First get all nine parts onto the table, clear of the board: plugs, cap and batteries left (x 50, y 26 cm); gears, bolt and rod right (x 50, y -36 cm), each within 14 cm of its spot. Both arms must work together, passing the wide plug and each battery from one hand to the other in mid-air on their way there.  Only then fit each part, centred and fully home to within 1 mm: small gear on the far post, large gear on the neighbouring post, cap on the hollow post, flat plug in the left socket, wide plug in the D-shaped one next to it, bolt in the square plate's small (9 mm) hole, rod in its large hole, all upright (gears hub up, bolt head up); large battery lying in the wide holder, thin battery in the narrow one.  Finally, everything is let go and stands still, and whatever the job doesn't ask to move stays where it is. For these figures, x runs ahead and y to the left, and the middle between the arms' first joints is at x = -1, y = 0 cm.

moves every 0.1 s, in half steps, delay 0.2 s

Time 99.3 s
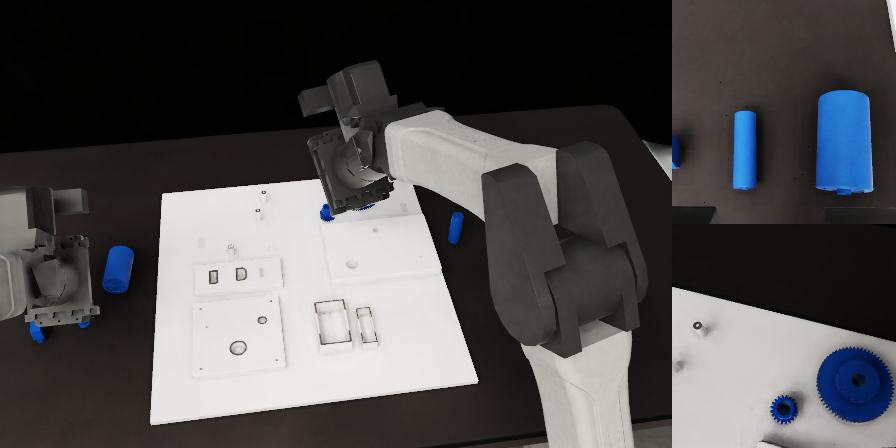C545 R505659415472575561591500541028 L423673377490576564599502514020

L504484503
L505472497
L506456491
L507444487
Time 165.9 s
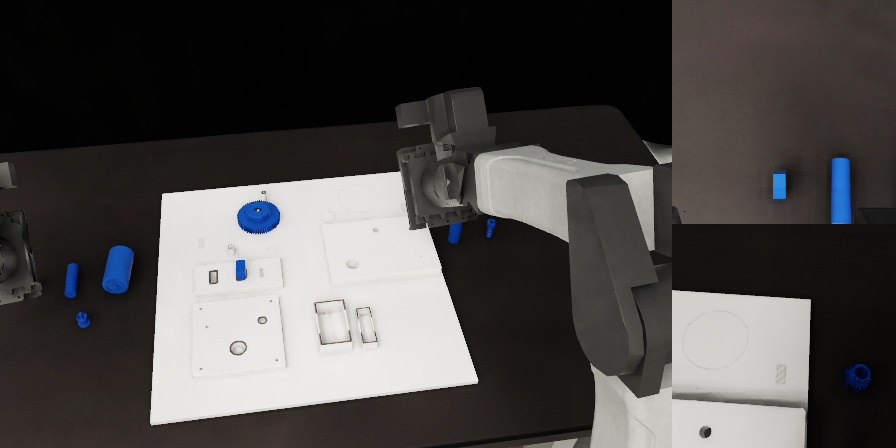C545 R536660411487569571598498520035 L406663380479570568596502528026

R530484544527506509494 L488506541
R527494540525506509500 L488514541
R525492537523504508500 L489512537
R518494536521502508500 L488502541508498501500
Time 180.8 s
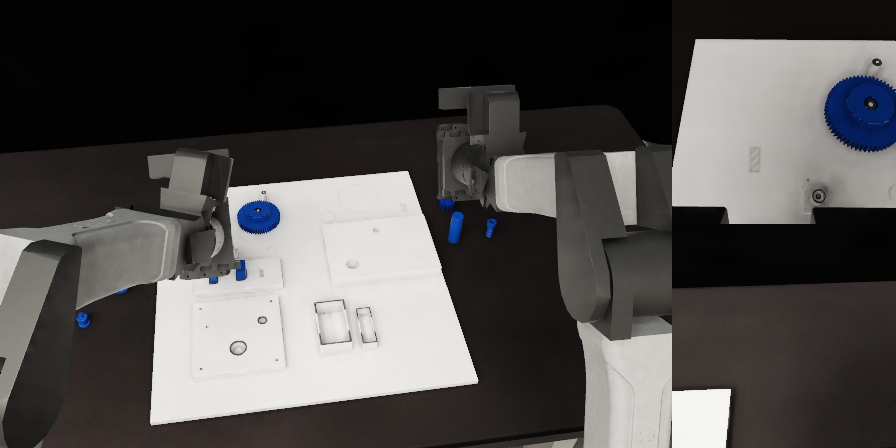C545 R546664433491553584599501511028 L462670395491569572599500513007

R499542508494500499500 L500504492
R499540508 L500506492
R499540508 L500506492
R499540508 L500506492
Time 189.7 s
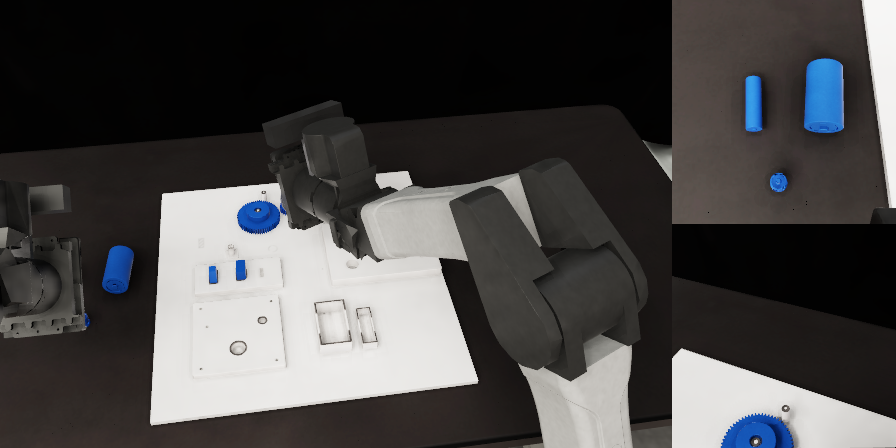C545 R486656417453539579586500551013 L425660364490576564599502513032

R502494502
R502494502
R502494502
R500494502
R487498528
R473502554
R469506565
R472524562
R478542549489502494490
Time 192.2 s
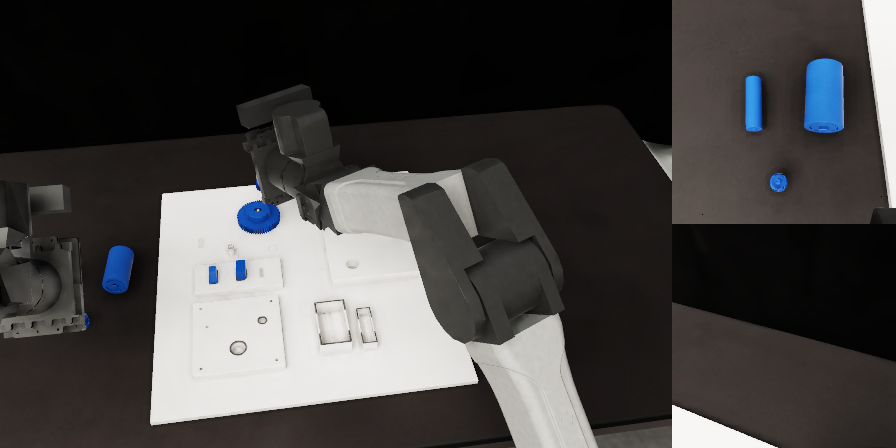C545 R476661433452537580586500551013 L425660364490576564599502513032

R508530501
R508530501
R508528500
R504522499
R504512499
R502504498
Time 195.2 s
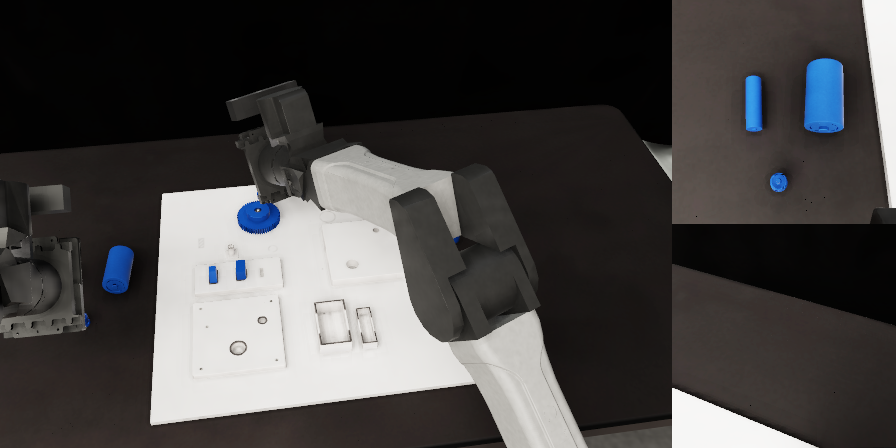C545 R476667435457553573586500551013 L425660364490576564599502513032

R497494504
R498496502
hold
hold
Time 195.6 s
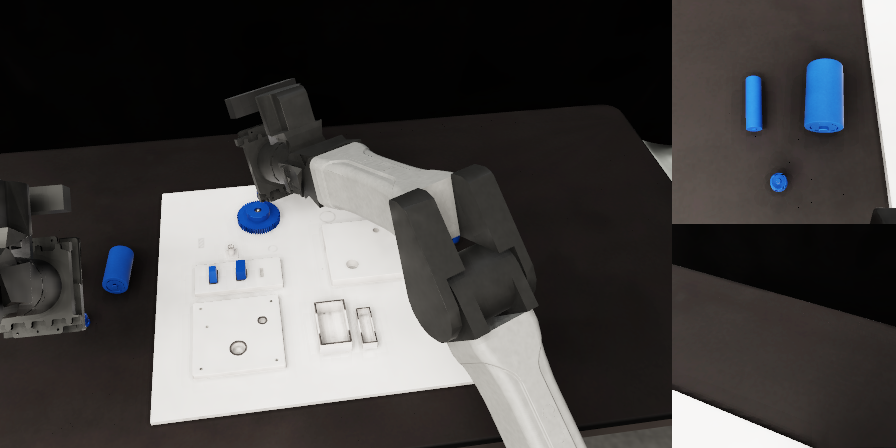C545 R476666435457554573586500551013 L425660364490576564599502513032

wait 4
R500502502 L495512526
R500506502 L489522547500498502500
R500506502 L489522549
R500510500 L489516557508498501500
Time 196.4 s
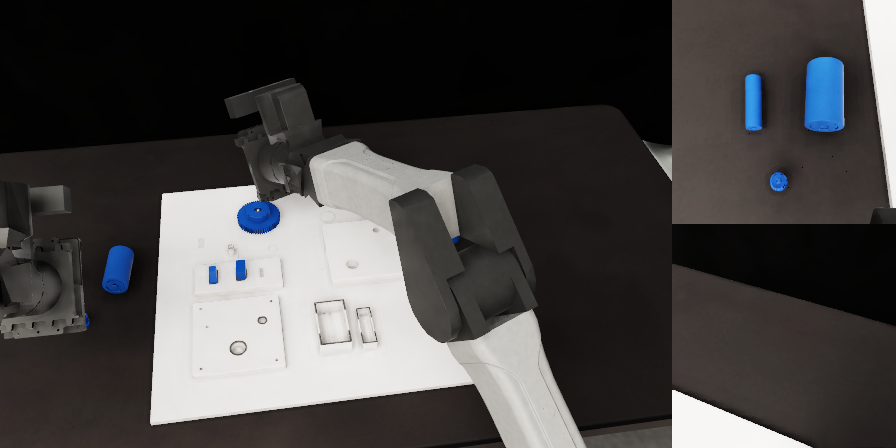C545 R476667435457554573586500551013 L425662365490577562599502513032

R500512500 L489504559514498503500
R500514500 L488502565516498503500
R498514500 L489498557516498503500
R498514498 L490496551516498503500
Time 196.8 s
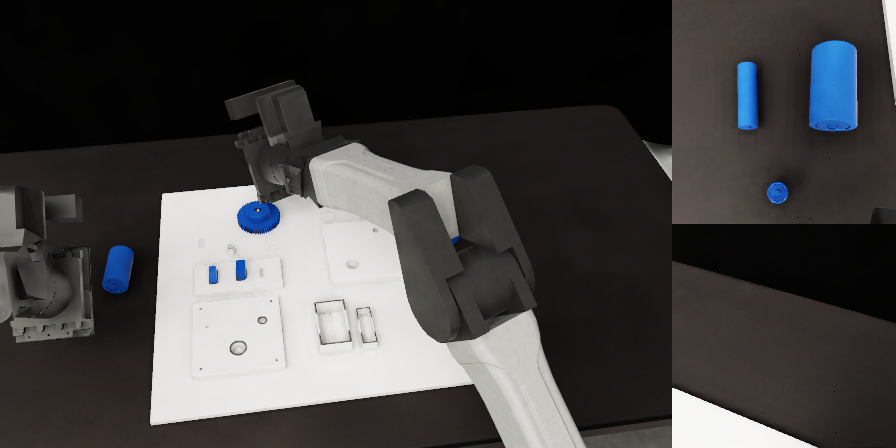C545 R476667435457554572586500551013 L425668367491580559599502513032

R498514500 L491492547516498503500
R500512500 L491494547514498503500
R500512500 L492496543512498502500
R500512500 L492496543512498502500
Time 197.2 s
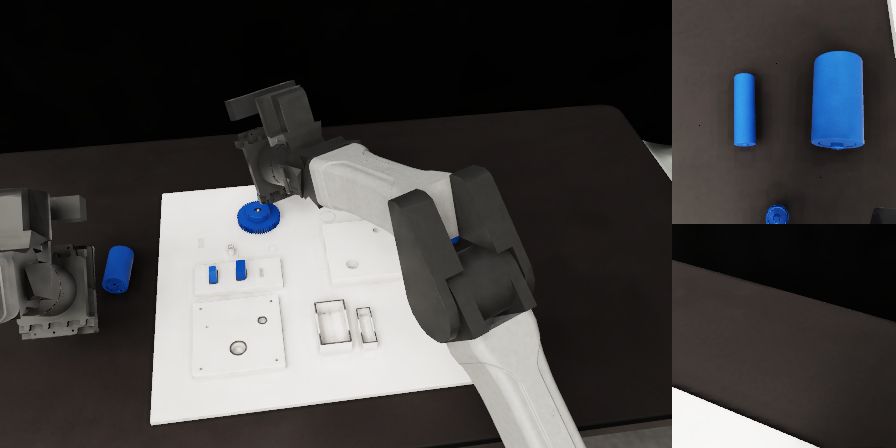C545 R476668435457554572586500551013 L424672371491580560599502513032

R498510498 L492494543514498503500
R498506500 L492494543514498503500
L493488539514498503500
L491484537512498502500
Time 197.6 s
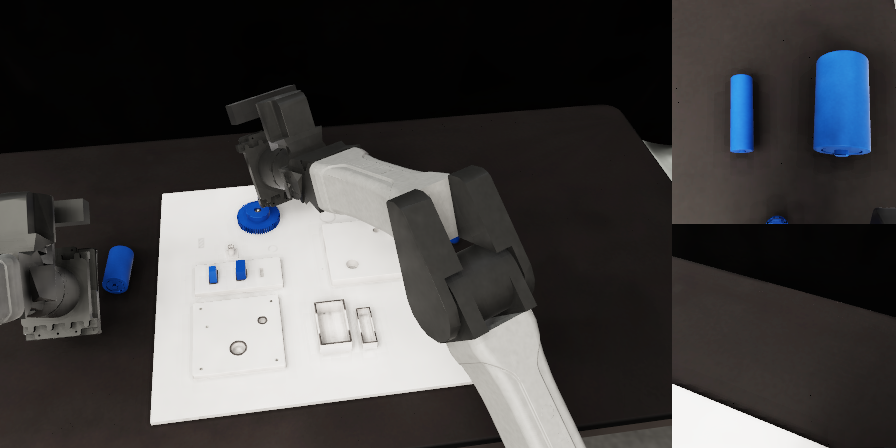C545 R476669435457554573586500551013 L424675372491580560599502513032

L492482533512498502500
L492484533512498502500
L492484531510498502500
L492484529510498502500
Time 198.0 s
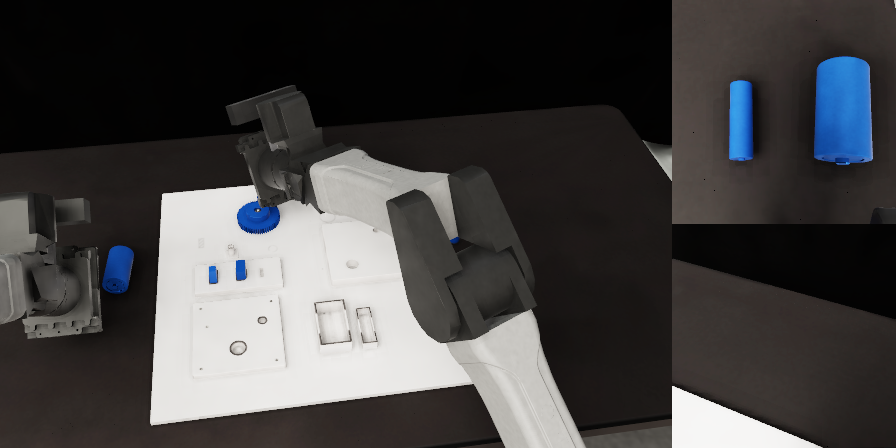C545 R476669435457553573586500551013 L424675373491579561599502513032

L493486525510498502500
L495490517508500501500
L497496507
hold
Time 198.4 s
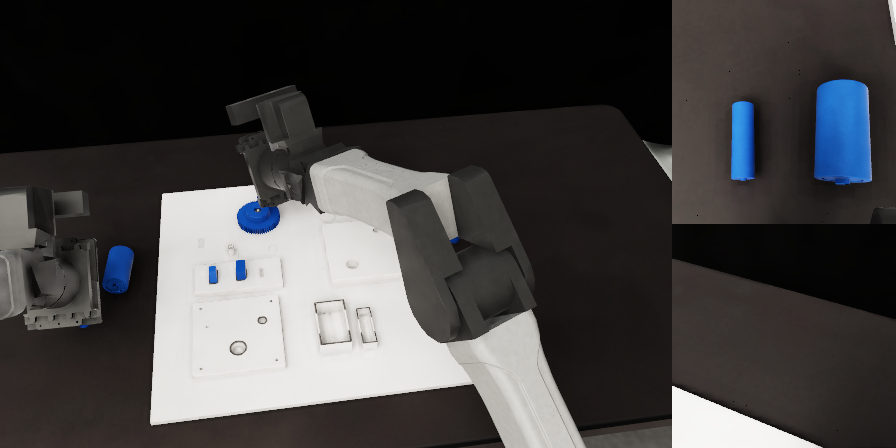C545 R476669435457553573586500551013 L423674376490577563599502513032

hold
hold
hold
R502500500500500500514 L500502500498500500467
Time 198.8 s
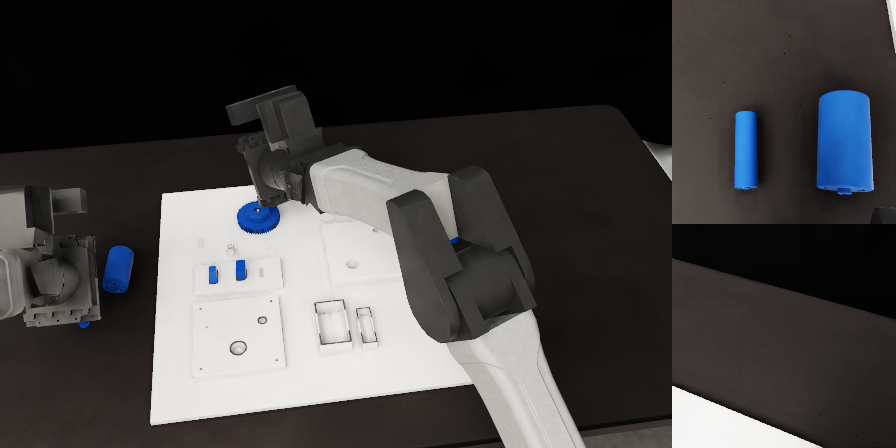C545 R476669435457553573586500551013 L423673377490576565599502514032

R502500502500500500511 L502500500500500500467
R502500502500500500510 L502500500500500500482
L502500498500500500490
R503490494 L502500498500500500490
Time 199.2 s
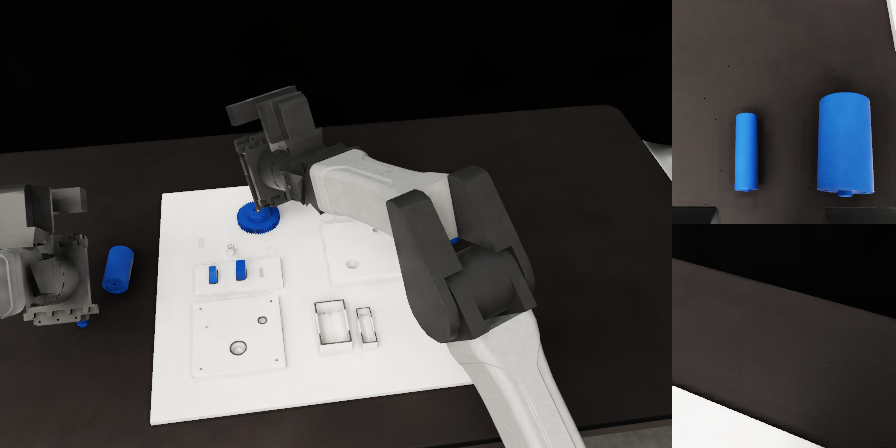C545 R476669435457553573586500551024 L422673378490576565599502514010

R506480489 L502500498500500500490
R512464480
R516446470
R523448443 L502496498
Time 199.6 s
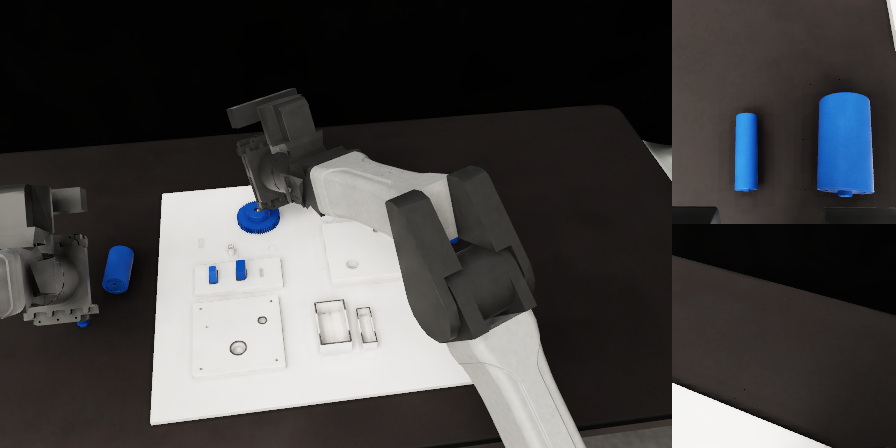C545 R476670435457553573586500551021 L422673378490576565599502514010

R527454420 L500490498
R521462431 L500488498
R515472430 L502476498
R504472438 L503466496
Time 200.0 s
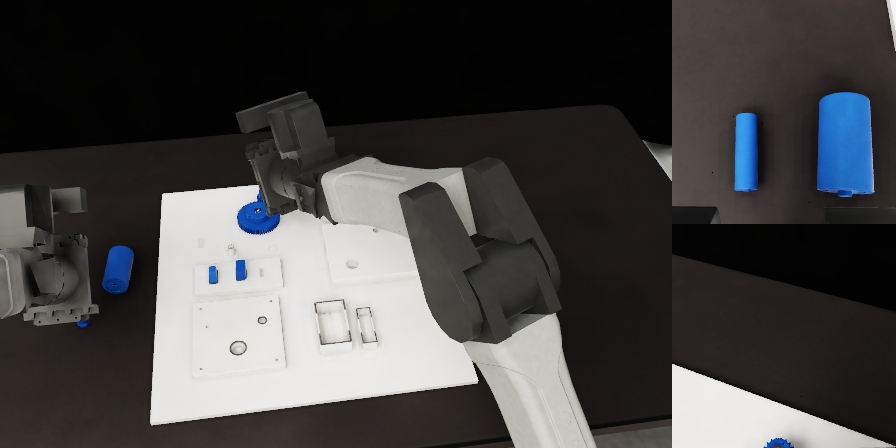C545 R481667428459553574587499549021 L422673378490576565599502514010

R502464435 L501460496
R495452452 L501464492
R491440470509500508500 L502470488
R492434478511500508500 L502472488
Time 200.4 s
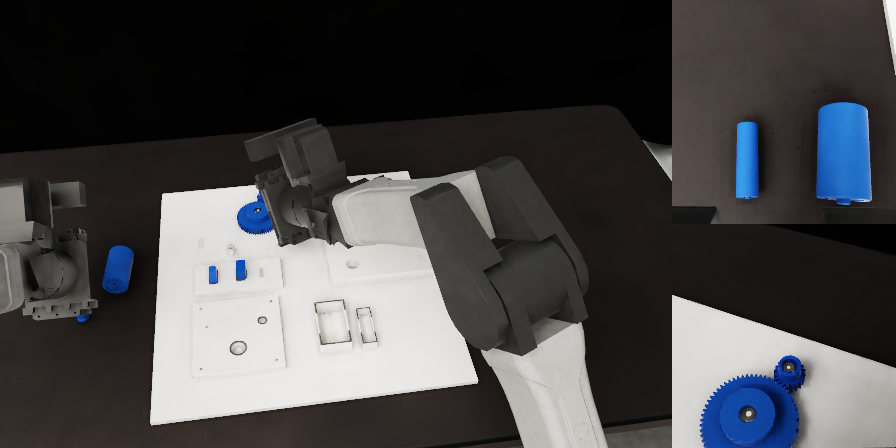C545 R484672417459558571586499551021 L422671379490575565599502514010

R494434477511502508500 L502472488
R494434480511502508500 L502472490
R491434484511502508500 L501470492
R492434488513502509500 L501474494
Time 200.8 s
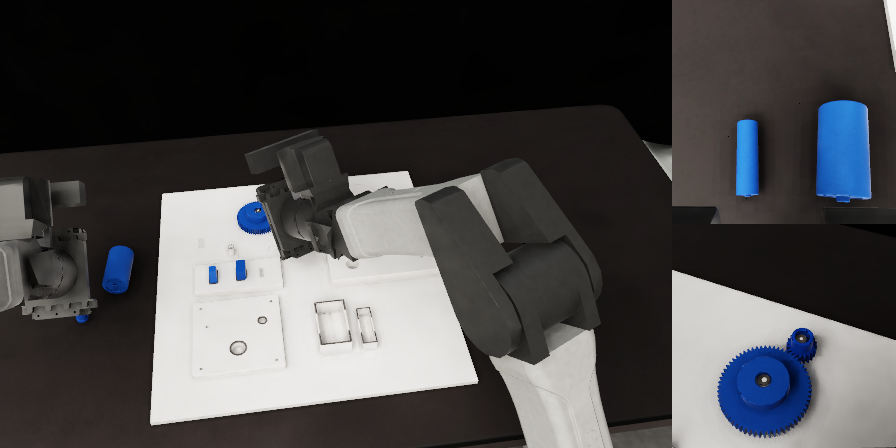C545 R485673413459559570586499551021 L422671378490576564599502514010

R492436488513502509500 L502482498
R494436489513502509500 L500494498
R491436492511502508500 L501504496
R491436496511502508500 L501508496
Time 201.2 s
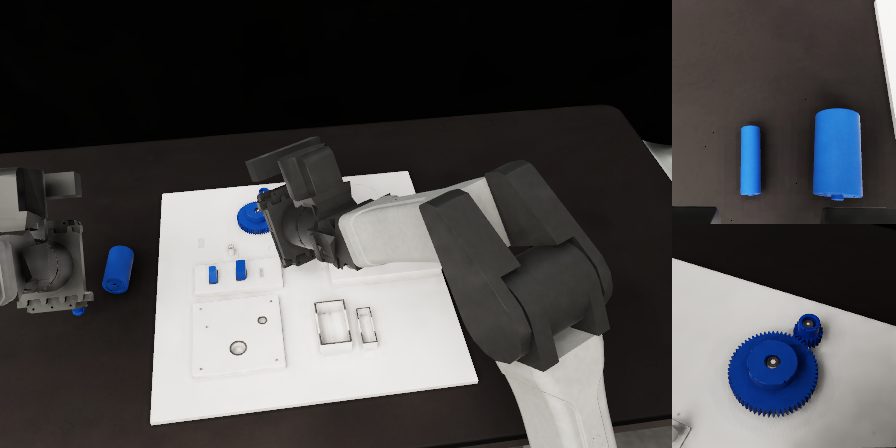C545 R486673409459559570586499551021 L422667378490575565599502514010

R489436502511502508500 L502506498
R489434502511502508500 L500504500
R489434504511502508500 L500504500
R489434504511502508500 L500504500
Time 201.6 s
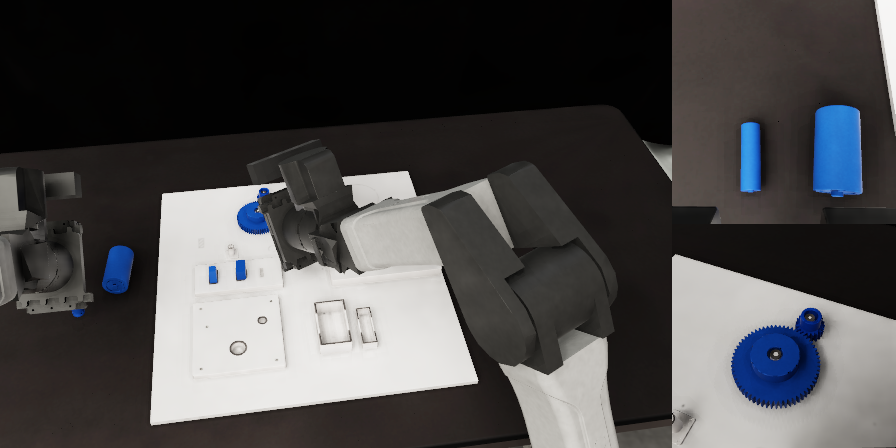C545 R486673408459559570586499551021 L423667377490575565599502514010

R489440502511502508500 L500504500
R491456502507502505500 L502504500
R498484502
R504506503
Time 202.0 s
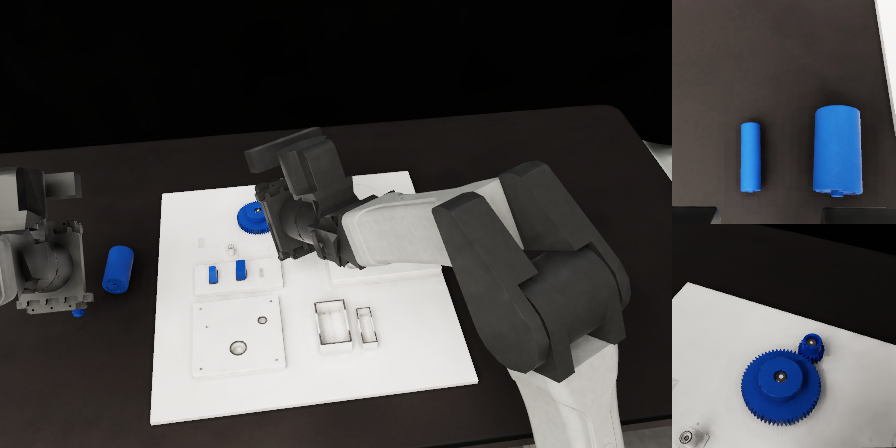C545 R485667409458555572586500551021 L423667377490575565599502514010

R504512503 L500504500
R504512503
R504512501 L500504500
R504512501 L500504500
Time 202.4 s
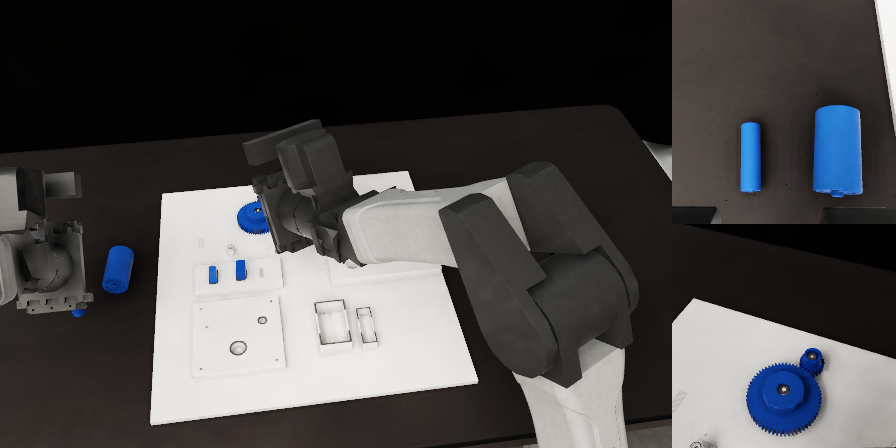C545 R484663409457553573586500550021 L423667377490575565599502514010

R504512501
R502512500
R502512500
R502512500
R502512500
R518478501494506497500
R536444501493512497500
R571442499489518496500
R606438500488522498500
R632440501490526500500
R644450495490528500500
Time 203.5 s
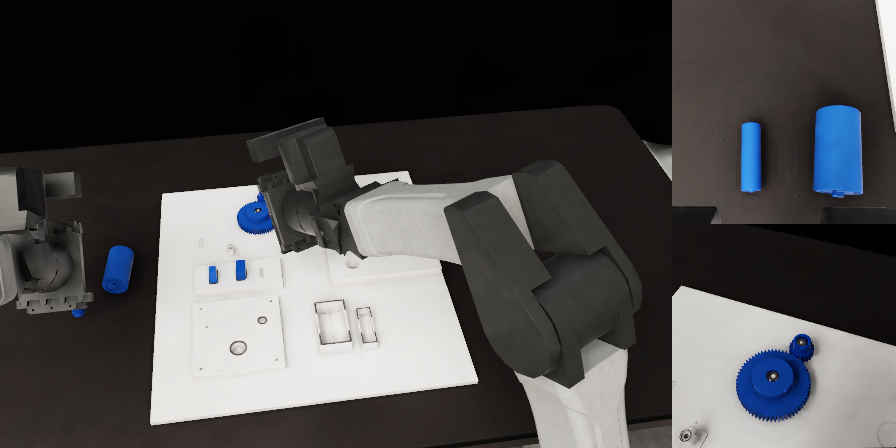C545 R489663408462558572588500547021 L422667377489575565599502514010

R640470482486524497500 L512470502502506500490
R631486474480522496500 L526436505506510499490
R628492471480520496505 L560432516513518498490
R628488471480520496505 L595430526521526498490
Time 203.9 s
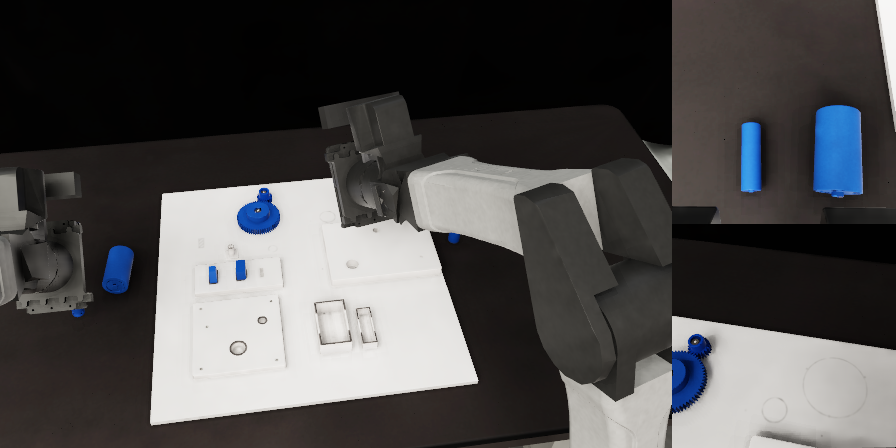C545 R511656411474561575595501532021 L423667377490576565599502514010

R628484469482520497500 L620440531527532499490
R624480471484518499500 L625450536529532497490
R622478470484516499500 L619460537531528498490
R620480468484514499500 L616466532531526496490
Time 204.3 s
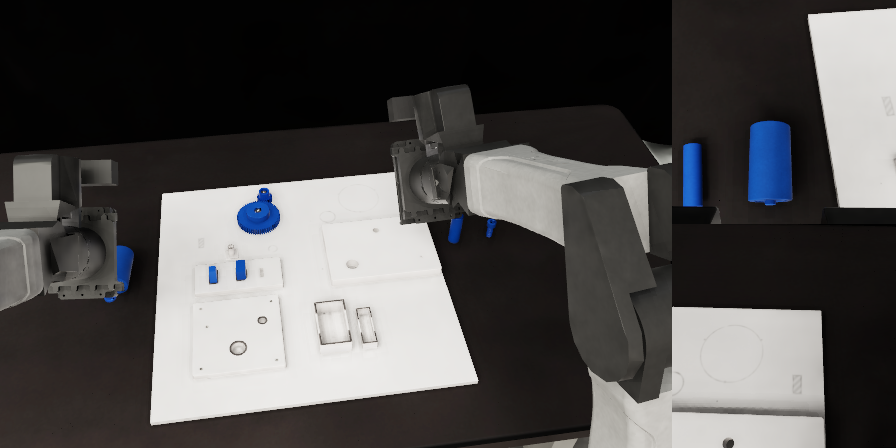C545 R532657410488568573599500517025 L435662381497572569600502502010

R606486469484512499500 L606472530529524497490
R590484474488508498500 L596474529527522497490
R556486482494502499500 L572480526523518498490
R532490490498498500500 L555490521518514499490
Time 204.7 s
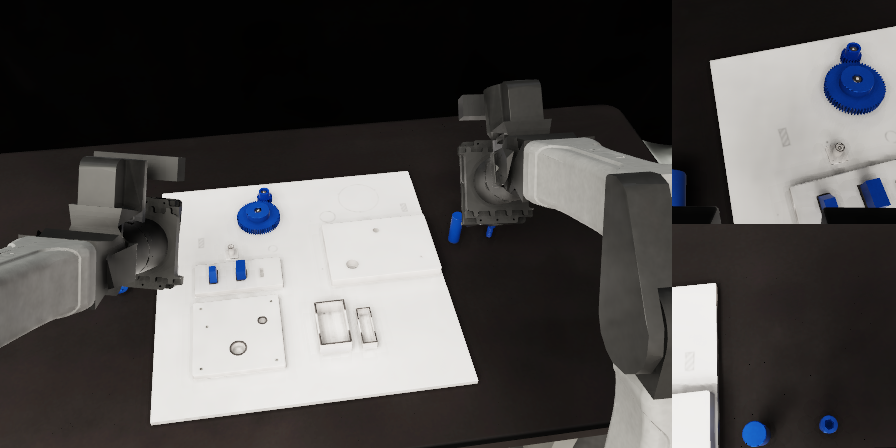C545 R553659408498574567600500502025 L454659385509563577599501487010

R511490496502494502500 L535502511510508500490
R501494494502492502500 L526512505506506501490
R499494494502492502500 L515514499
R499494496502494502500 L509516496
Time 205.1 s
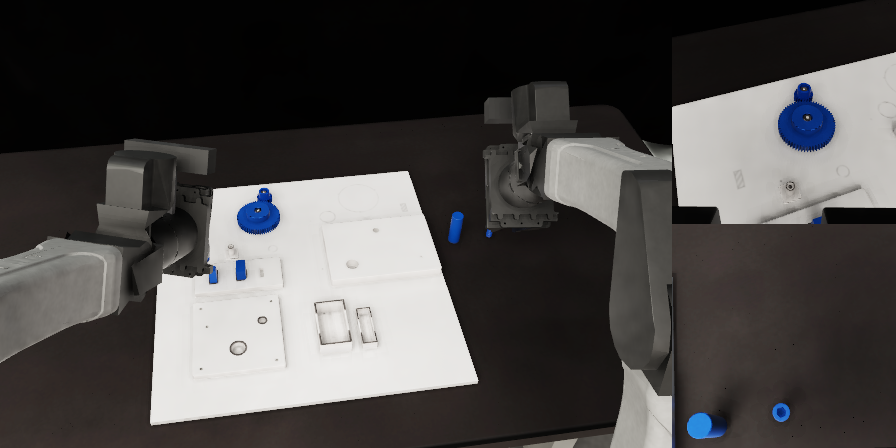C545 R559660407501576565600499499025 L462655389515555582598501481010

R499494494502494502500 L505516495
R499494494502494502500 L505516493
R501494494502494502500 L505518493
R501494494502494502500 L505518493
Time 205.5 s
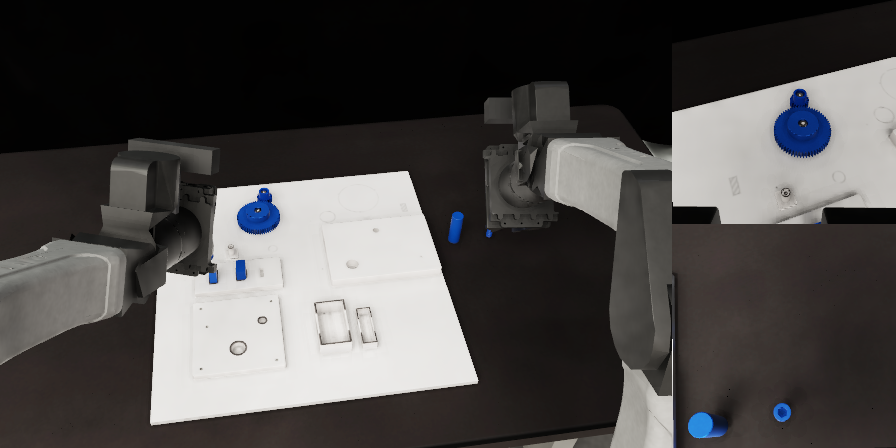C545 R559660407501576565600499500025 L463655390515553583598501481010

R501492496 L505516493
R498488500 L505510497
R498484502
R497484504
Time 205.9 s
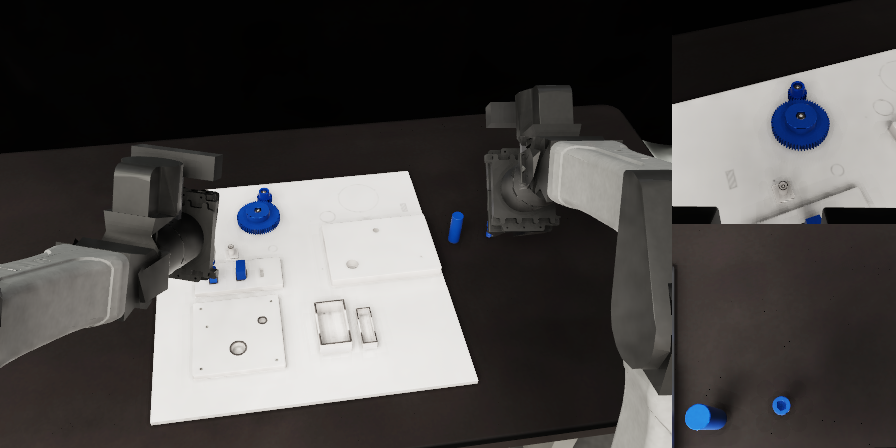C545 R560661406499577564600500501025 L463657389516555582598501480010

R499486504
R500488502
R500494502
hold
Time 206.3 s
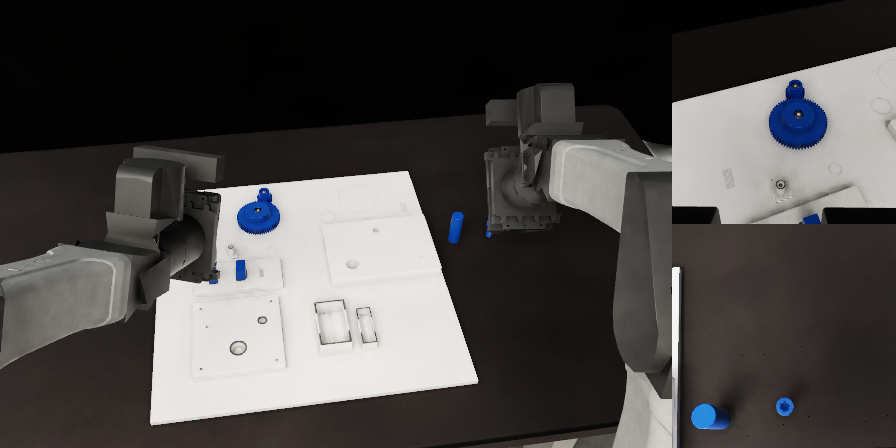C545 R559660406498576565600500502025 L464657389516554582598501480010

hold
hold
L505506527
L512512555
L513508559
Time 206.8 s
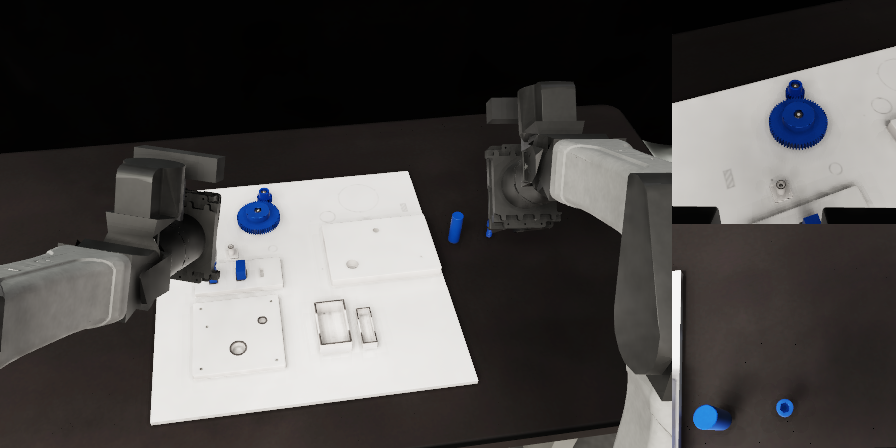C545 R559659406498576565600500502025 L464658389516554582598502480010

L514494568
L512480563507500497490
L514476566507500497490
L512484553
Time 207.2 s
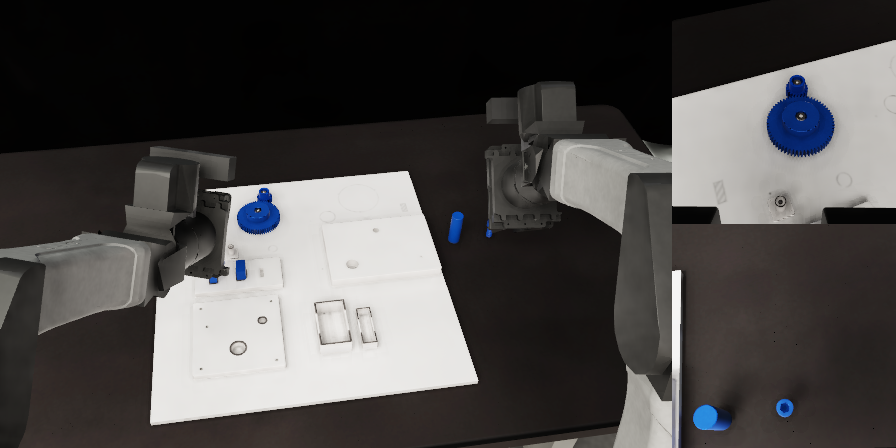C545 R559659406498576565600500502025 L465663396515557581598502480010

L506498532
L503506517
L502508511
L502506511
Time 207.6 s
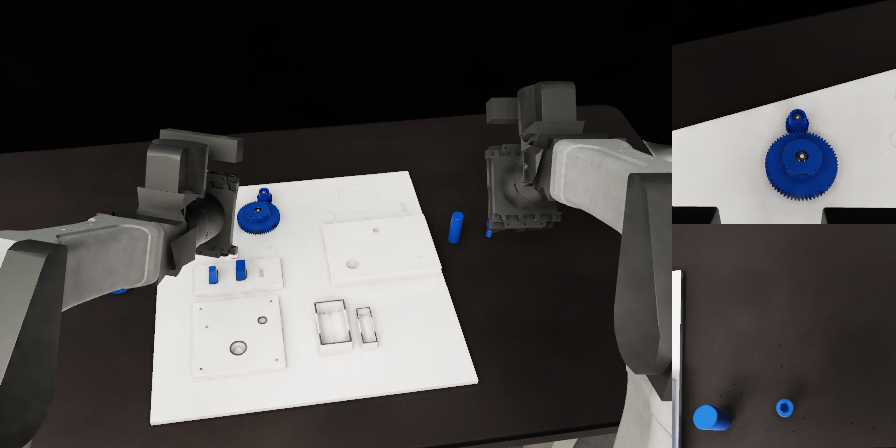C545 R559659406498576565600500502025 L466663403516554582598502480010

L502504511
L504500513
L502500511
L502502509
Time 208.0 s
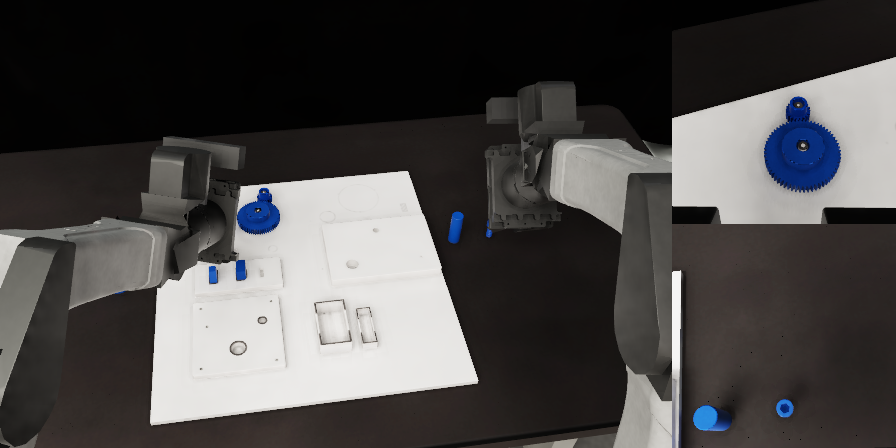C545 R559659406498576566600500502025 L466666403516556581598502480010

L503502507
L501502506
L501502504
hold
